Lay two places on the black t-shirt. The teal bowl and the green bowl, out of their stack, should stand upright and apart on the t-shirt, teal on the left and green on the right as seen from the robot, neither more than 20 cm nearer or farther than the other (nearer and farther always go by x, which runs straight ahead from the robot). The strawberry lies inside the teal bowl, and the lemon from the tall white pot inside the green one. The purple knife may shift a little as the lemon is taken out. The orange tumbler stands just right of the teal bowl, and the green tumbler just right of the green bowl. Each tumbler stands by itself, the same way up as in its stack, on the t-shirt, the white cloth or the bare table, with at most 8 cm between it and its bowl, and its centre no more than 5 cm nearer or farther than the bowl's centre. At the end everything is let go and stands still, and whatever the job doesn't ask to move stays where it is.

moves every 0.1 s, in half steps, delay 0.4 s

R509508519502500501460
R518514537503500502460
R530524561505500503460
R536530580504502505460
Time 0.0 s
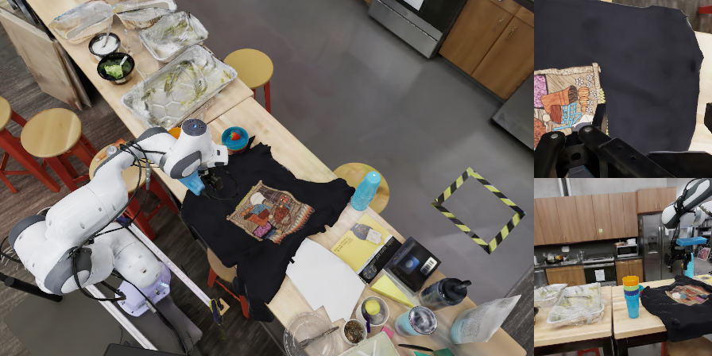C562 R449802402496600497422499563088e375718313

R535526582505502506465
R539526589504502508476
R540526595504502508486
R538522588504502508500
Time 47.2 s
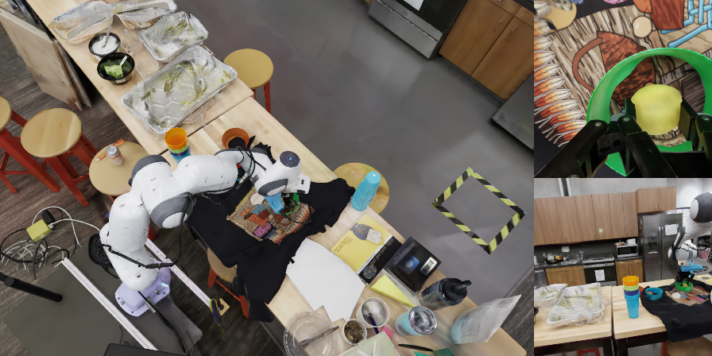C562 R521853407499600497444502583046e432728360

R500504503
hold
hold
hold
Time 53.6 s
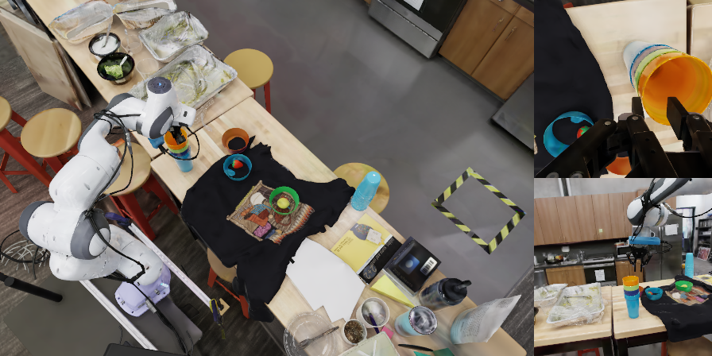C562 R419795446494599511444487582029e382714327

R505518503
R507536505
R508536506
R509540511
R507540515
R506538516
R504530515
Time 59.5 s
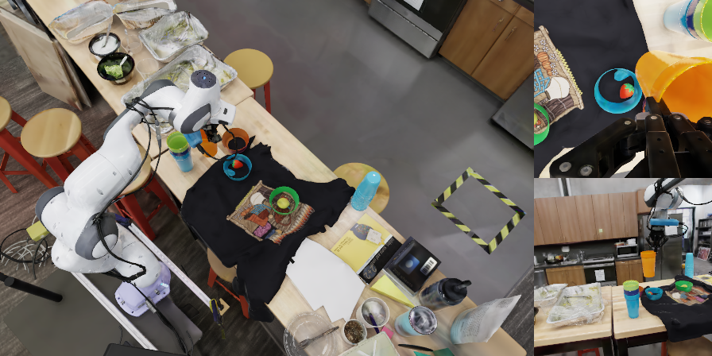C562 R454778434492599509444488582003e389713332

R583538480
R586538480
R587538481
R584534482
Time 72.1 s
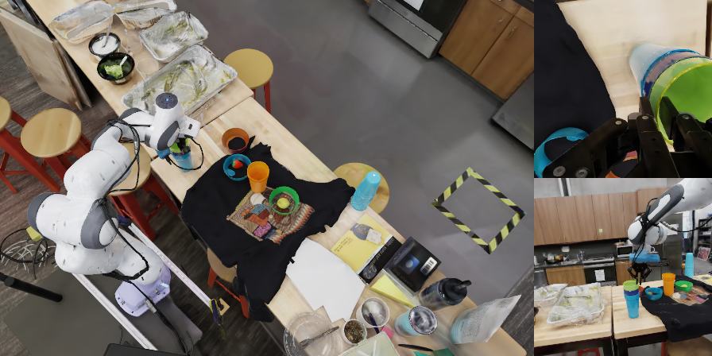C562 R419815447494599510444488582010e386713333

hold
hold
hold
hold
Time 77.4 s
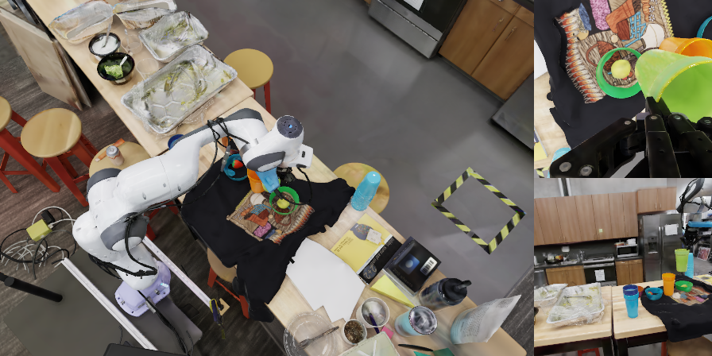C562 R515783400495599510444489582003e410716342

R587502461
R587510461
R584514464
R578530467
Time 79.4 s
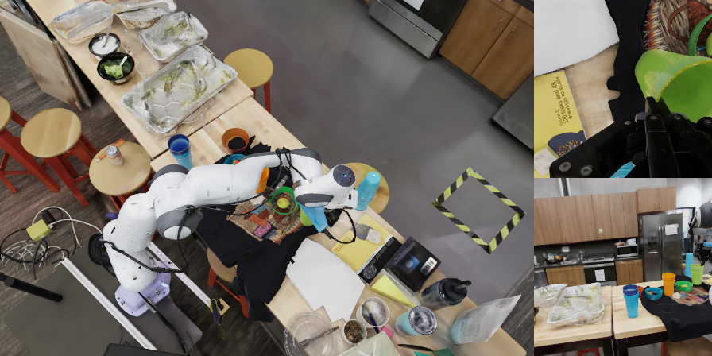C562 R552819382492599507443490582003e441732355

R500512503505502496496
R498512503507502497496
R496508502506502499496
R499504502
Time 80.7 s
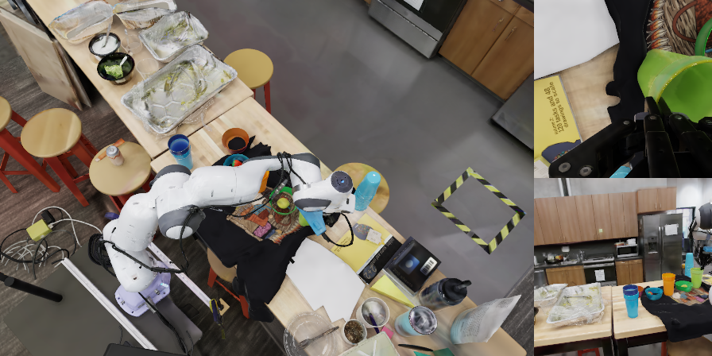C562 R551827382493599509444489582010e442733355

R496490499
R497492498
R497496498
hold
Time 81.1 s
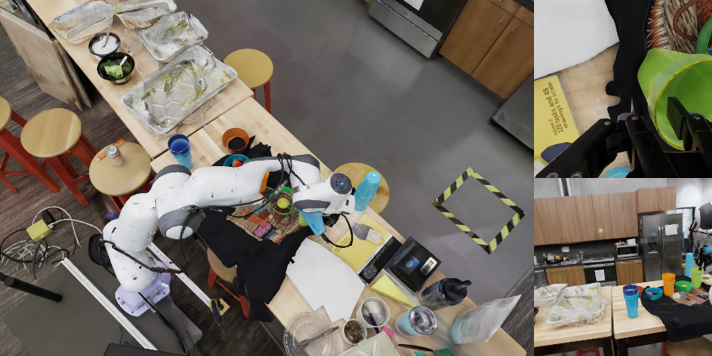C562 R552828382493599509444488582029e442733355

hold
hold
R502482497
R505462493
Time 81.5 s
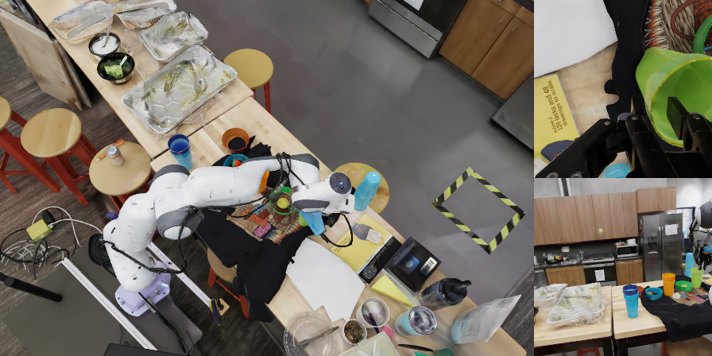C562 R551826383494599510444488582029e441732355

R507426490499500502540
R508396486499500502540
R510374483496500502540
R511366481496500502540
R509404484493500503536
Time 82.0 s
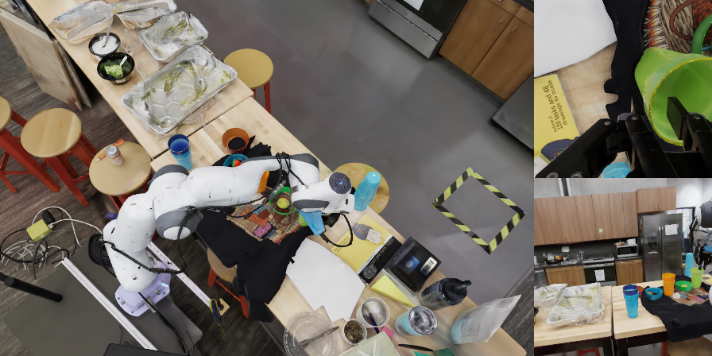C562 R551824383494599511444488582031e440732354

R508448489493502503526
R507484493493502503516
R506504495492502504507
R506506495492502504500
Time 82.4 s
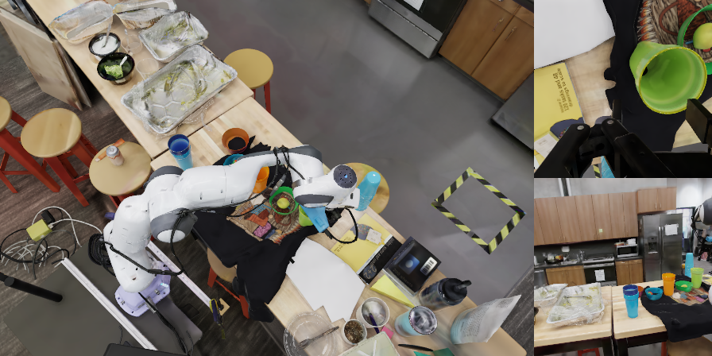C562 R552807381495599513443486581067e438730352

R506506495492502504500
R508504499493504503500
R510502500494504501500
R507500500
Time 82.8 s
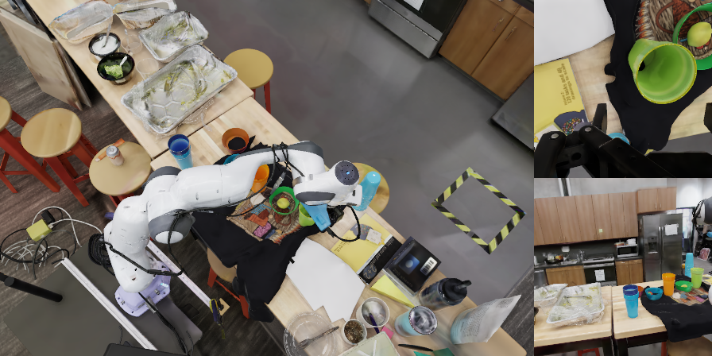C562 R552802380495599513443486581088e438729351

R504498501
hold
hold
hold
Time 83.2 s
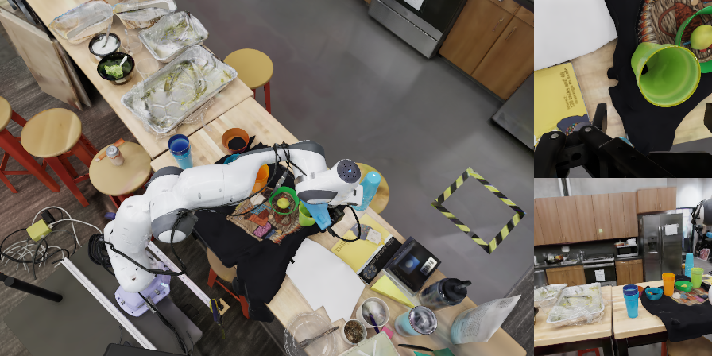C562 R552803380493599510444488582088e439730352

hold
R496500502
R497500500
hold
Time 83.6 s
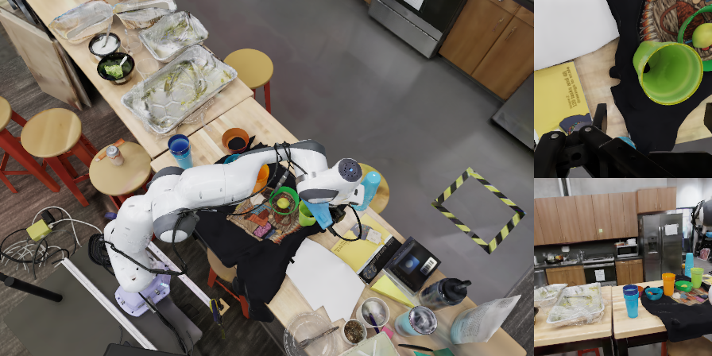C562 R553803380494599509444489582088e440731352

hold
hold
hold
R496502499
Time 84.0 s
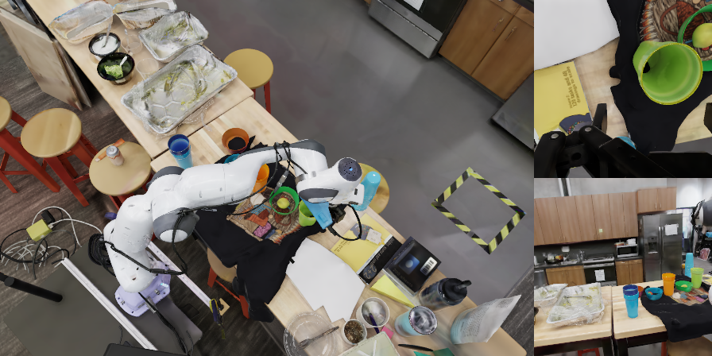C562 R553803380494599509444489582088e440731352

R496502499
R496502499
hold
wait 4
R499496502
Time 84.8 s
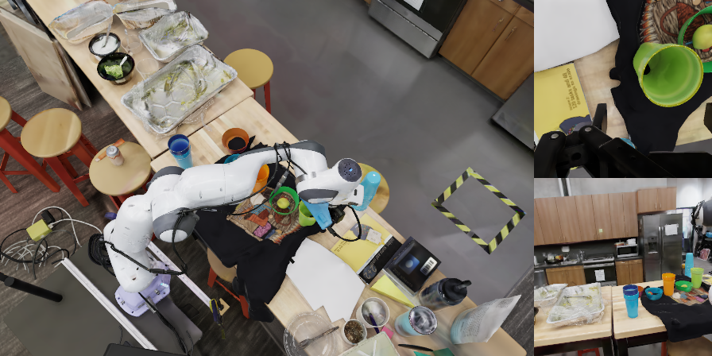C562 R553803380493599509444489582088e440731352

done
